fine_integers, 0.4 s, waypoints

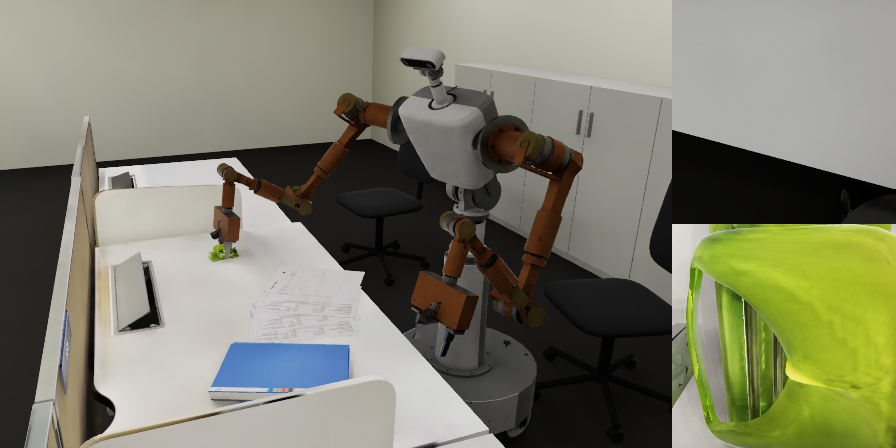R 713 -515 22, 14 -2 -99, -10 -99 0, 58. L 622 458 105, 31 -1 -95, -1 -100 0, 84. Base. Camera 1508 1361 858, -53 -78 -34, -83 56 0
71327,-51540,2224,31213,-1604,2138,5845,62193,45832,10546,30972,-145,4939,8386,0,0,0

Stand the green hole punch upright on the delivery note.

70722,-50876,5335,31025,-2480,2203,4767,62197,45832,10549,30985,-115,4928,8386,0,0,-7
